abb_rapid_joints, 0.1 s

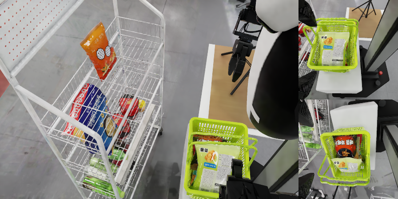R joints -20 -115 92 -152 83 0 4, 73 -226 130, 16 52 -84, 3 85 53, 96. L joints -41 104 -81 -144 -51 -36 -23, 87 188 129, -15 -52 -84, 3 85 -53, 96. Camera 302 509 923, 8 -60 -79, -99 -13 0
T_ROB_R: MoveAbsJ [-20.2,-115.3,92.3,-151.5,82.9,-0.1,4.3], vmax, fine, tool0;
T_ROB_R: g_MoveTo 96.4;
T_ROB_L: MoveAbsJ [-41.4,104.0,-81.1,-144.1,-51.0,-35.9,-22.5], vmax, fine, tool0;
T_ROB_L: g_MoveTo 96.1;

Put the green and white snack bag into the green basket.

Stop;
